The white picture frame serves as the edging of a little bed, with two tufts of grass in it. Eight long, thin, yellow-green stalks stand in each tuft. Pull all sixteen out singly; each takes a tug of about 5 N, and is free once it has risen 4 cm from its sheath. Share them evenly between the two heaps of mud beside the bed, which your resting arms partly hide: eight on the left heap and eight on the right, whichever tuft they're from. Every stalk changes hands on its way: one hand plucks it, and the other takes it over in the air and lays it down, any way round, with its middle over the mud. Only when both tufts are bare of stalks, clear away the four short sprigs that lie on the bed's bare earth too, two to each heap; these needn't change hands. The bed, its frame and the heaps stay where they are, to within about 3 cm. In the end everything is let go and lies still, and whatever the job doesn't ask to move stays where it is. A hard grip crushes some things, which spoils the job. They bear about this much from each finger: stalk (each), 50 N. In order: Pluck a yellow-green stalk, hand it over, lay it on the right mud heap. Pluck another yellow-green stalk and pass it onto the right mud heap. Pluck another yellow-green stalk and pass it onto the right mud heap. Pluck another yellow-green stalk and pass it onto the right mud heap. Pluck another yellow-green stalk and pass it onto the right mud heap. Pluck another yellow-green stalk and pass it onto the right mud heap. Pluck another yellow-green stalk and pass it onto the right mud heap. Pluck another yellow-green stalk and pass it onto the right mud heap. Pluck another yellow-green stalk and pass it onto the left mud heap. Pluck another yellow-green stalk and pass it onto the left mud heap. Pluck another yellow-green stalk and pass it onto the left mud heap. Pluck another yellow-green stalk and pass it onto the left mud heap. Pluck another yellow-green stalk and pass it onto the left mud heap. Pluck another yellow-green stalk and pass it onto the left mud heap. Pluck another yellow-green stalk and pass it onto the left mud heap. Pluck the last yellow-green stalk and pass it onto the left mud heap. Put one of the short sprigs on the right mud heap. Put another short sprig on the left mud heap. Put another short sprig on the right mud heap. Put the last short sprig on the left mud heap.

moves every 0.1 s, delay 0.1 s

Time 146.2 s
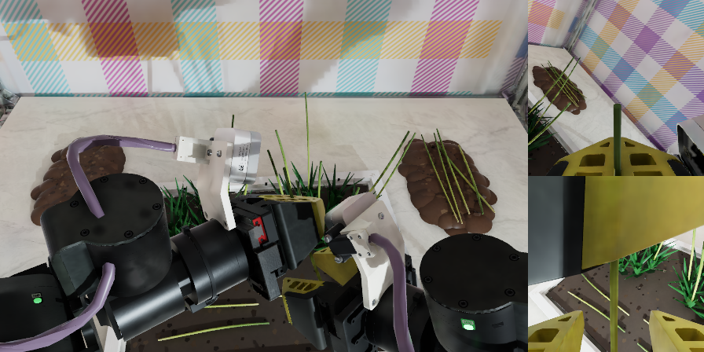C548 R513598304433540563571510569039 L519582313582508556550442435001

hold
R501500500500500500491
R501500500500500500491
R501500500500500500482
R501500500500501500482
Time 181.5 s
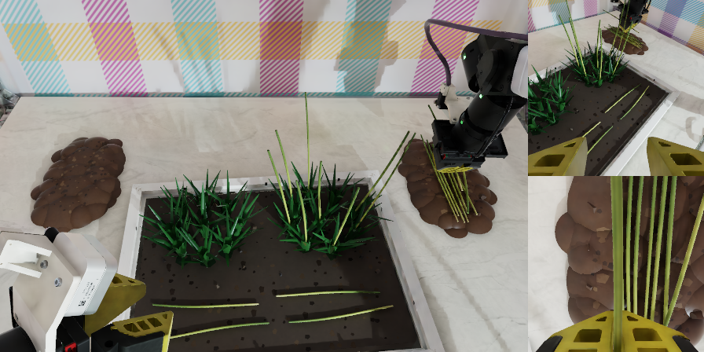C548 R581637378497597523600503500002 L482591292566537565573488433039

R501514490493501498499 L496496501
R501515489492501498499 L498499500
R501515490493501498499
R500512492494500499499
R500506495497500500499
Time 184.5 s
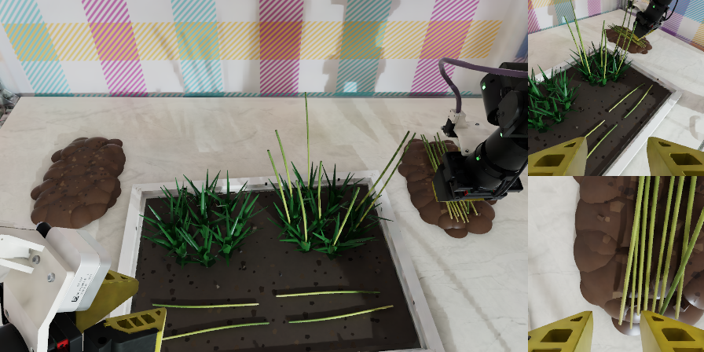C548 R579636360491594533599506510031 L481590292565538566574490434039

R463438455545477512500
R451443460545477512500
R442442464546477512500
R430442471546477512500
R422442474545477512500
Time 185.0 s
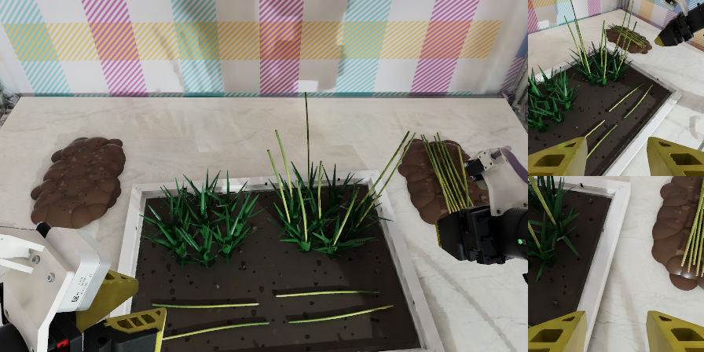C548 R565622335468569565593509536035 L481590292565538566574490434039

R425448483542480513500
R434452490540485514500
R455461505534492513500
R471463516531497513500
R487461520525501511500
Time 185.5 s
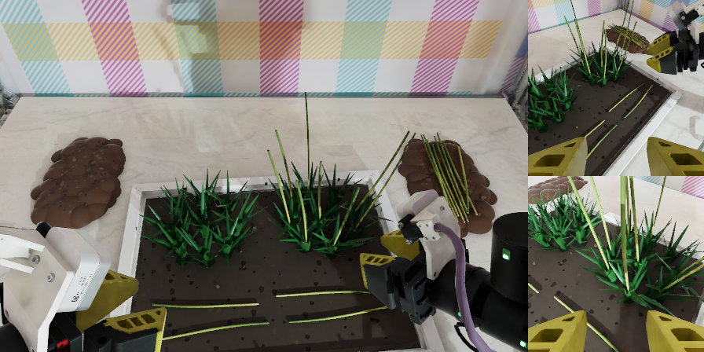C548 R536617324440539570576501565035 L481590292565538566574490434039

R494462515520502509500
R497458508518501508500
R498462506515500507500
R498470503512500506500
R499473502511500505500
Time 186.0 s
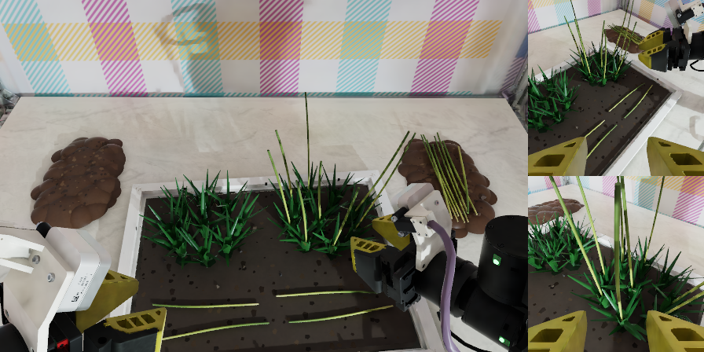C548 R534614328440528575577497563035 L481590292565538566574490434039

R499476501509500504500
R500483500506500503500
R500491500503500502500
R500498500
hold
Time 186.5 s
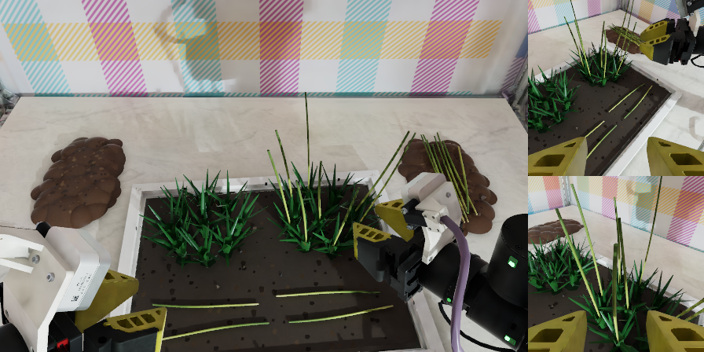C548 R534608328439519577578495563035 L481589292565538566574490434039

hold
R500503500
R500502500
R500502500
R500502500
R500502500
R500502500
R500502500
R497503504
R494503508
R490503513
R487498516
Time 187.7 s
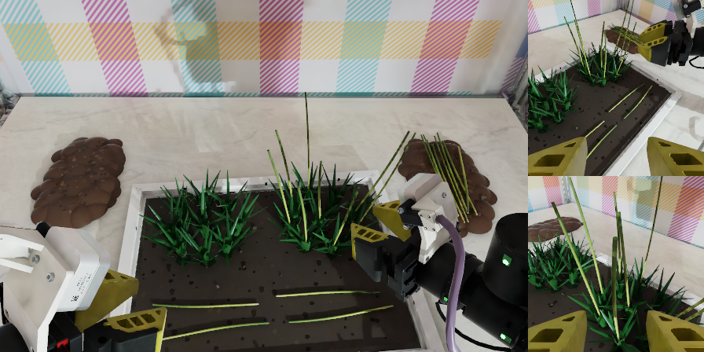C548 R533612329439524576577496563035 L481589292565538566574490434039

R486489518504501502500
R486481521506501503500
R488477520507501504500
R490478518507501503500
R492481513506501503500
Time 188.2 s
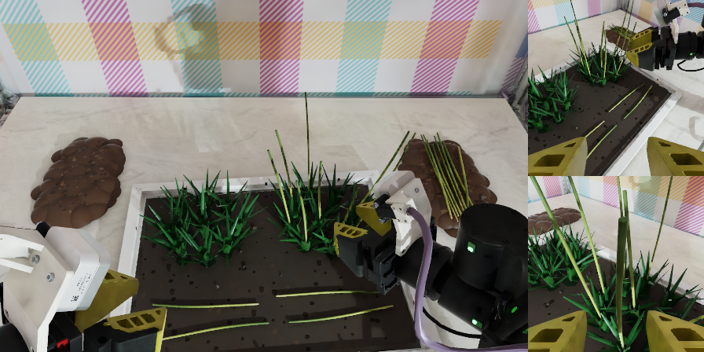C548 R530615333439525575577497564035 L481589292565538566574490434039

R494482510505501503500
R495483509505501502500
R496484508505501502500
R496484508504500502500
R496485508504500502500
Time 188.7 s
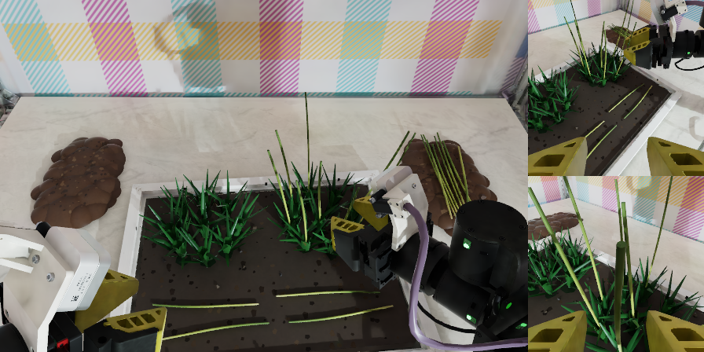C548 R529613335439523576578496563035 L481589292565538566574490434039

R497488506503500501500
R498494503
hold
hold
hold
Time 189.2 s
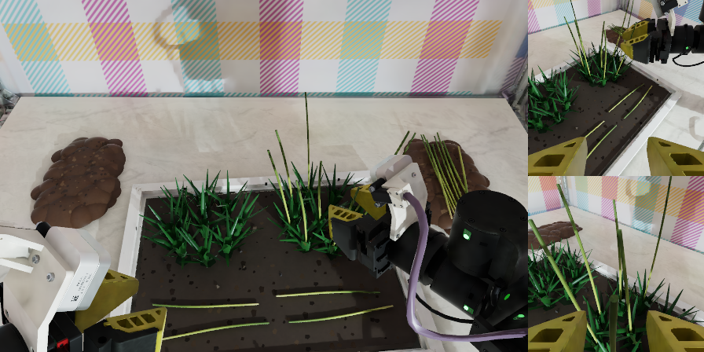C548 R528610336439520577578496563035 L481589292565538566574490434039

R500500500500500500491
R500500500500500500491
R500500500500500500482
R500500500500500500482
R500500500500500500486
R500500500500500500494
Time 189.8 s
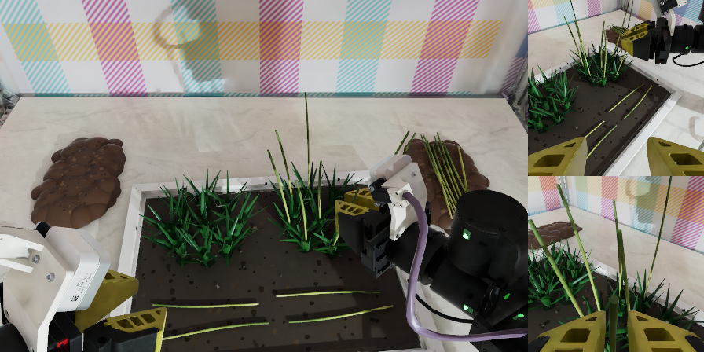C548 R528610336439520577578496563007 L481589292565538566574490434039

hold
hold
hold
R500500500500500500506
R500500500500500500490
hold
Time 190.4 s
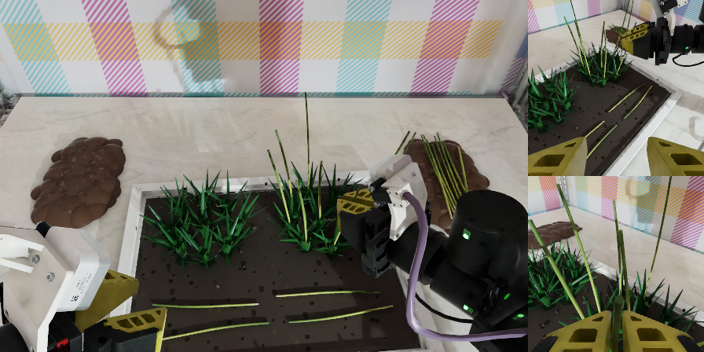C548 R528610336439520577578496563005 L481589292565538566574490434039

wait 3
R499482501506500503496
R497463502512499506496
R498442500514499507496
R499421497516499508496
R501403492515499509496
R504395488515499508496 L501500500
R505425473500495507496
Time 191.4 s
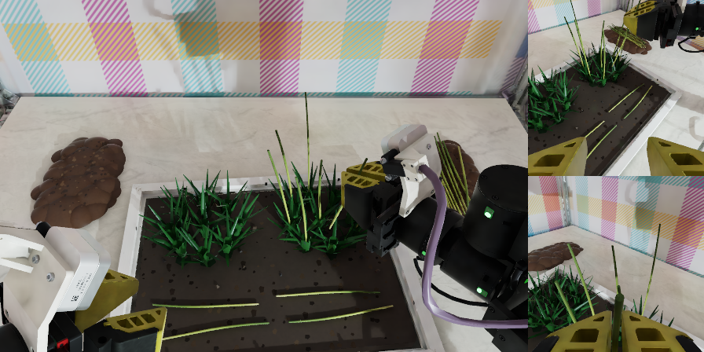C548 R528590336438507578578494562004 L481589292565538566574490434039

R505477461480490503496
R480523459464485501496
R454541460456481502496 L501498500
R433546462454479503496
R431542466454481504496
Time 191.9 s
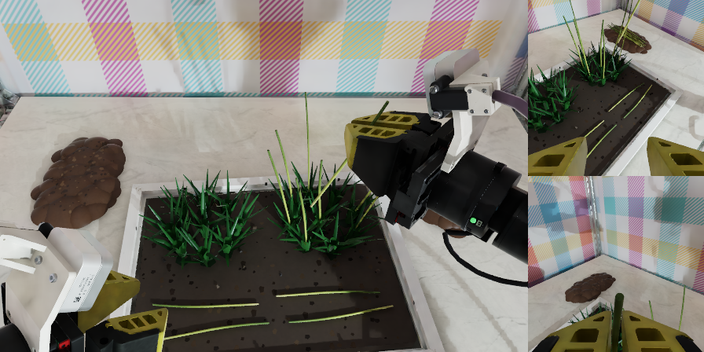C548 R520570323426508567567512573004 L482590292565538566574490433039

R436538472457485504496 L500498500
R441531473460487505496 L500498500
R456518477468491506496
R466512481474493505496
R482508486483495504496
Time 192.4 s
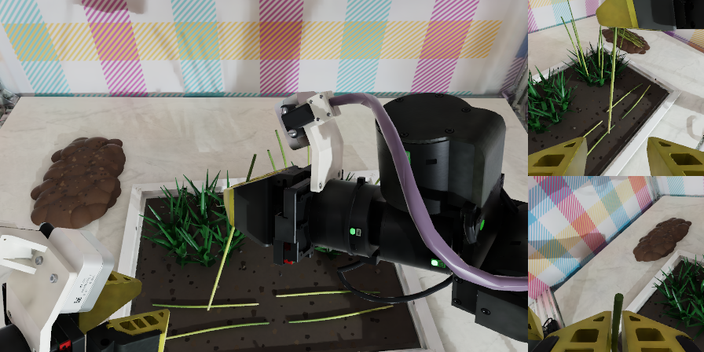C548 R493581313413530540550551570004 L482589292565538566574489433039

R492505490489496502496
R498504493493497501496
R499503494495497500496
R499503494496497500496
R499503494497497499496
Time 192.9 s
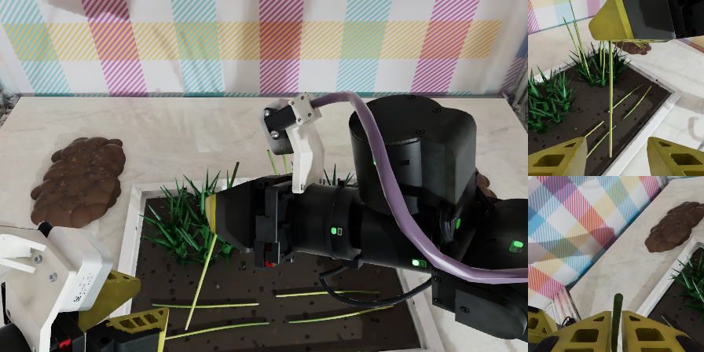C548 R491582312412530538548557567004 L482589292565538566574490434039

R500503495497497499496
R500503497
R501504498
R501504499
R501504500
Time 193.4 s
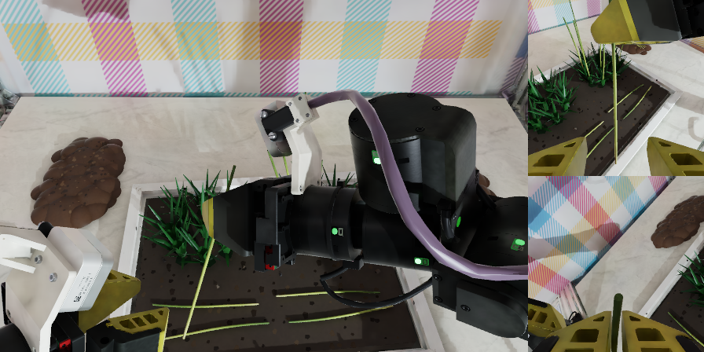C548 R490582310411531534546558567004 L482589292565538566574490434039

R501502501
hold
hold
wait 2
L509505509
L517510518499499499500
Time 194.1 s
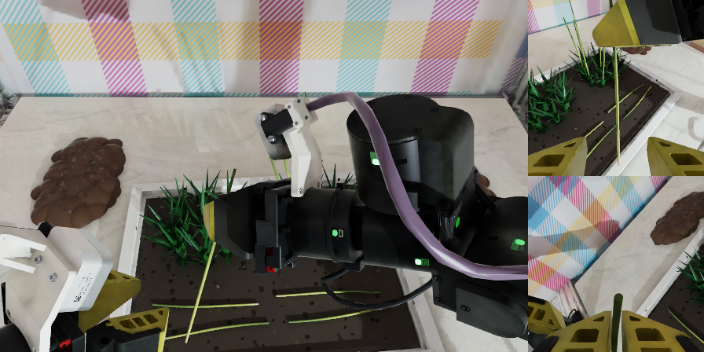C548 R491582310411532533546559567004 L482589292565538566574489434039

L524515524
L528520524
L527521519500505500500
L525520516500506500500
L520515512501505499500
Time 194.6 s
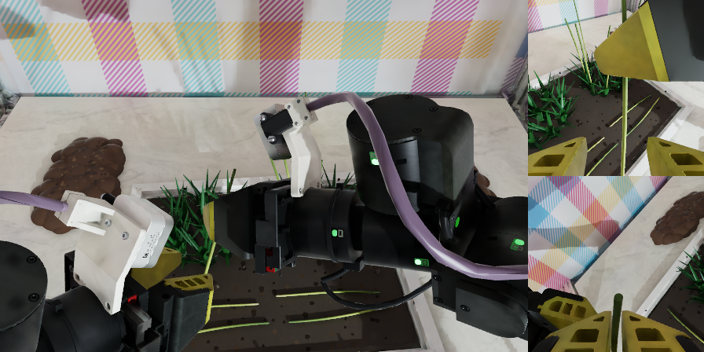C548 R491582310411532533546559567004 L491594303561539568577487438039

L517514510501505500500
L510511504502504500500
L504511502501504501500
L500511499501503502500
L499513499500503503500
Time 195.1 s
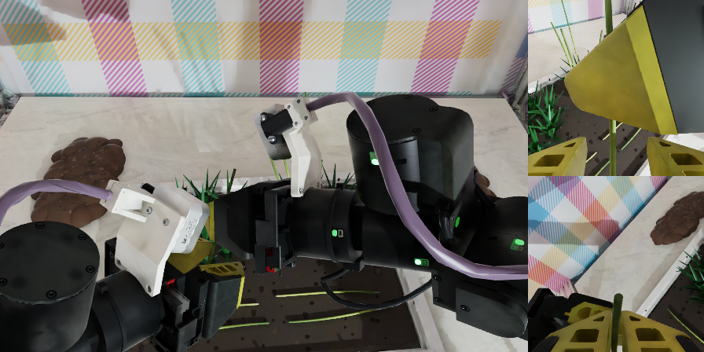C548 R491582310411532533546559567004 L496594306564537568576485436039

L498514499500503504500
L498515498500503504500
L498513498500502504500
L499508498
L499501500
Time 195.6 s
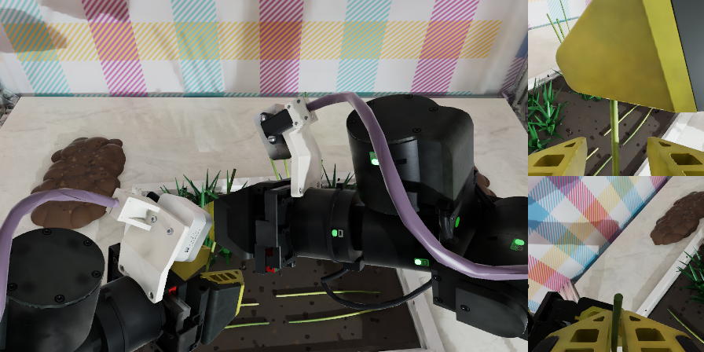C548 R491582310411532533546559567004 L496598306564539566575488435039

hold
hold
L499500500500500499491
L499500500500500499491
L499499500500500499482
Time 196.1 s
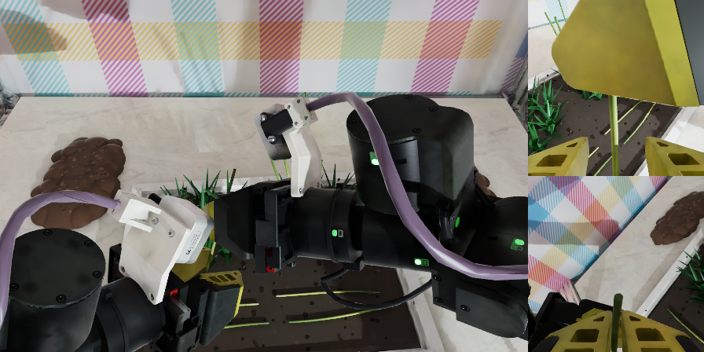C548 R491582310411532533546559567004 L496598306564540566575488434032

L500497500500500499482
L500497500500500499483
L500497500500500499488
L500497500500500499494
L500498500
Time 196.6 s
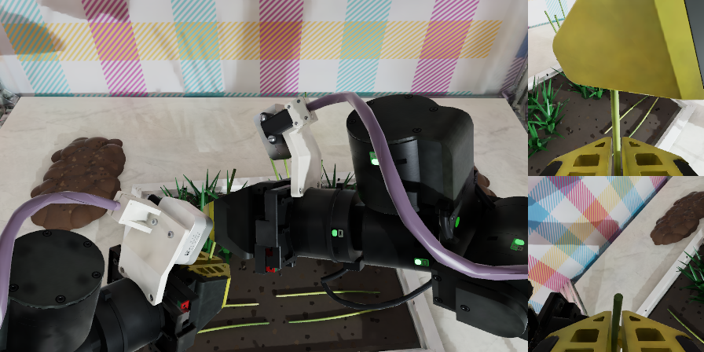C548 R491582310411532533546559567004 L495598306564539566575488434005

hold
hold
hold
L500499500500500500496
hold
hold
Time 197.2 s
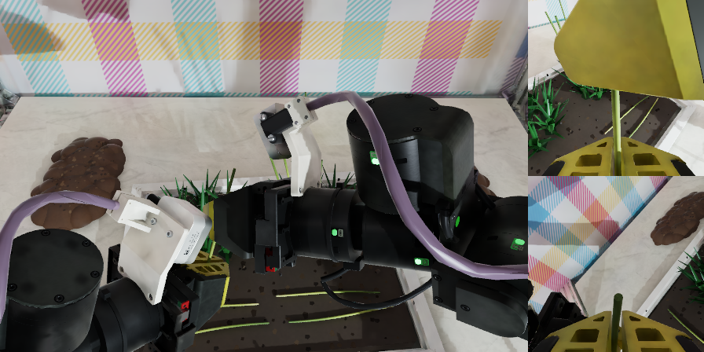C548 R491582310411532533546559567004 L495598306564539566574488434004

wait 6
R500501500500501500515
R500501500500501500515
R500501500500501500512
hold
hold
hold
R505500498503502499517 L487500506497498502498
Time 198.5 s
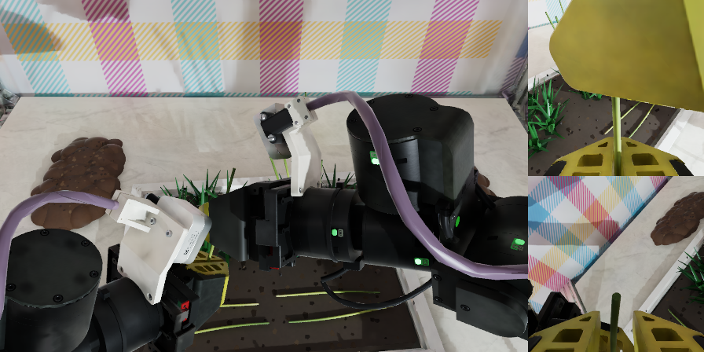C548 R491582310411532533546559567018 L495598306564539566574488434003

R510499497505503497517 L474501512494495503498
R519502499509506494509 L457508527489492506498
R526505498513508491500 L448517536484491508498
R532516503516510487500 L445529542480491511498
R534529509517512483500 L450537541477494512498
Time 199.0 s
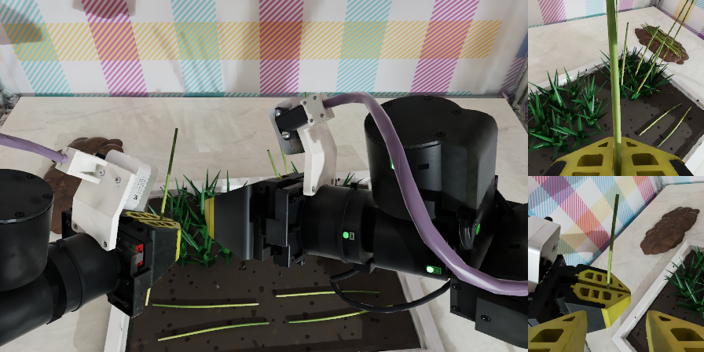C548 R494580311415530542552552568035 L479597319552545573585484449003

R535537515518514481500 L455540540476497511498
R535537518519514481500 L456542540475498510498
R535530520521514483500 L456541540476497509498
R534521521524513486500 L456533541478496508498
R533517523525513487500 L455533543479495508498
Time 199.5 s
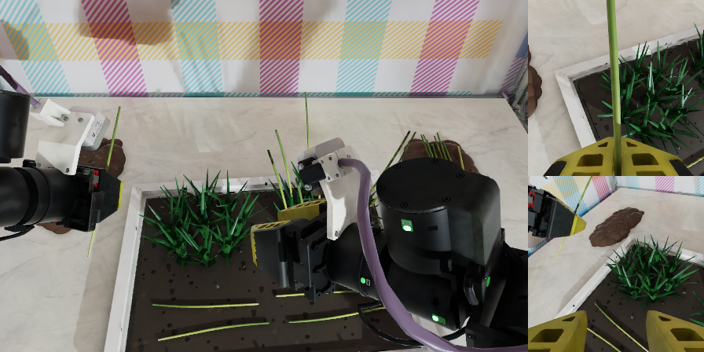C548 R505596316430538560570525566035 L455609342532569564594484470003

R533515525525514488500 L452535543477494508498
R529511525525514488500 L450538542476493508498
R525510525524514489500 L449540540475492508498
R518509524522512489500 L449543538474491508498
R513510523519511490500 L447547535472489509498
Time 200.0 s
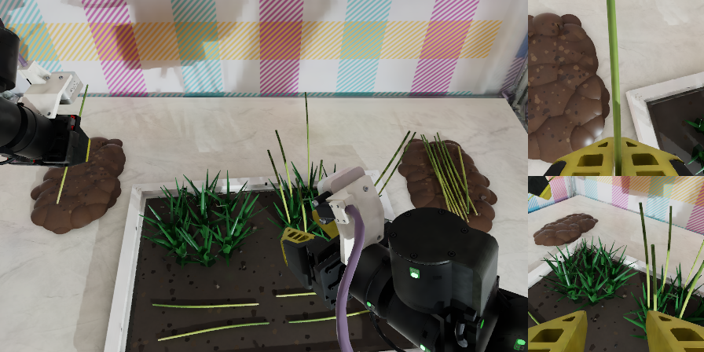C548 R514605324445530578581497558035 L434617367518583552598487486003

R509505519516509492500 L453556526471488510498
R506500515513508495500 L458565515470487510498
R506497510510506497500 L473565496472489508498
R506497505507504498500 L484560485475490507498
R506500501504502499500 L492544477480492504498
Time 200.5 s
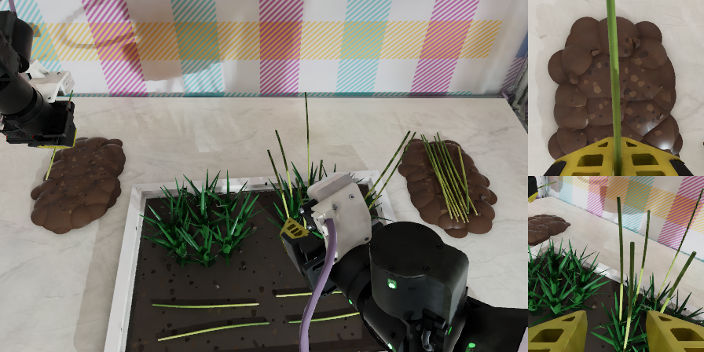C548 R515608331455521587585482549035 L418635384503594533600496502003

R506503500502501498500 L495528480485494503498
R505506499 L498520483488496502498
R505507499500501497500 L499519485489497501498
R505506499 L500521484489497501498
R503504500 L501522484489497501498
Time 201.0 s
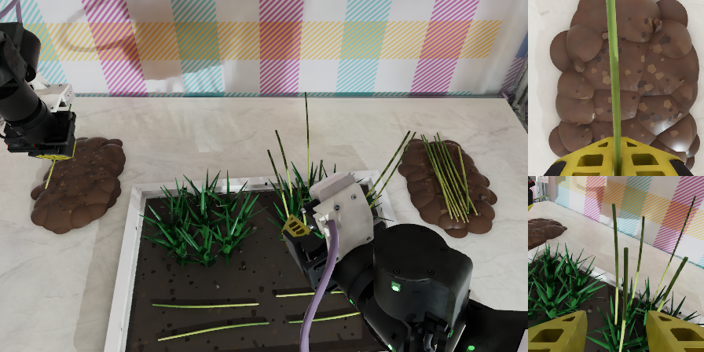C548 R516608330456520587586480548035 L416636383500596529600499505003

R502501500 L501521485490498500498
L500515488492499500498
L500507493496499500498
L500501497
hold
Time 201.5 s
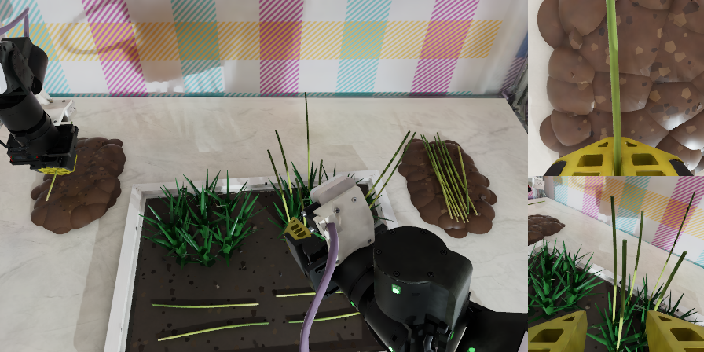C548 R517608330456520588586480547035 L416642379499598521600500508003

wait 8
R498501505
R496502510
R493503516 L501503499
R488502519 L501506499
R483497520501497502500 L501511499
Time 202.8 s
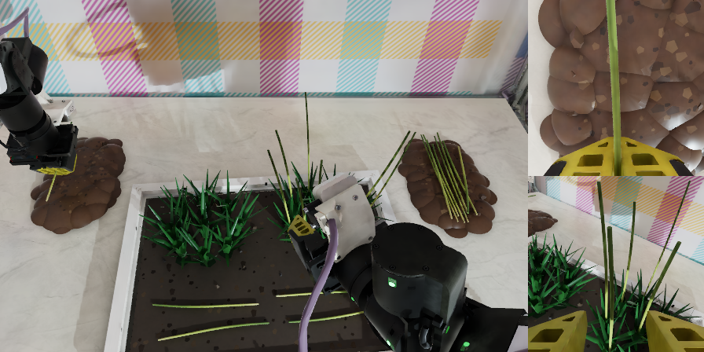C548 R519613334461523589587478544035 L416643379499598520600500508003

R480490521503496504500 L500513500
R479488518503496505500 L500513503
R481489515503495504500 L500511505
R483489510502495504500 L500507507
R485490506502495503500 L500505507
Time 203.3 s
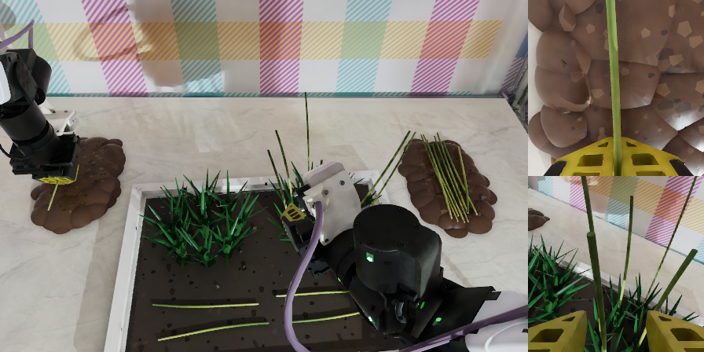C548 R516613340461523589588479544035 L416646377499598518600500508003

R486491504502495503500 L500505506
R486492503502496503500 L500505505
R487492503502496502500 L500505505
R487493503501496502500 L500504504
R489493502501496502500 L500503503
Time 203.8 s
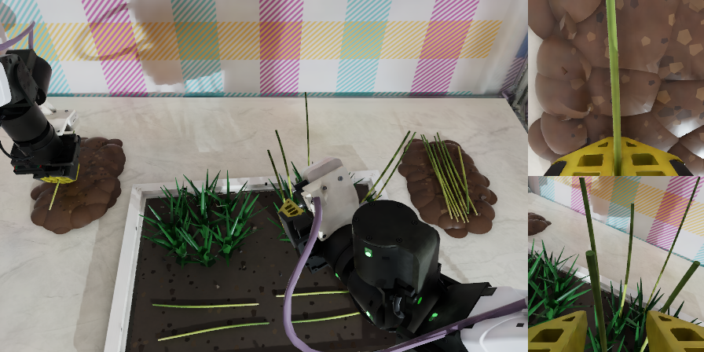C548 R515611341459521589587480545035 L416646379499598520600500508003

R492495501501497501500 L500504501
R496499500 L501504500
R498501500 L501504499
L500503499
L500503499
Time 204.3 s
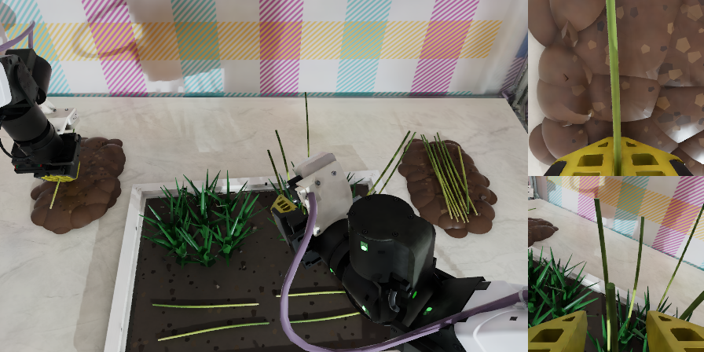C548 R513611341457520588586481547035 L416646379498598521600500508003

L501503499
L500502499
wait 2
R500500500500500500491
R501500500500500500491
R500500500500500500482
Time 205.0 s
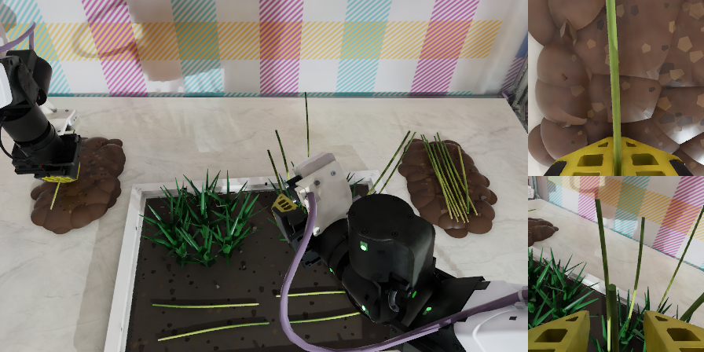C548 R513610341457520588586480547027 L416647379499598521600500508003

R500500500500500500482
R500500500500500500486
R500500500500500500494
hold
hold
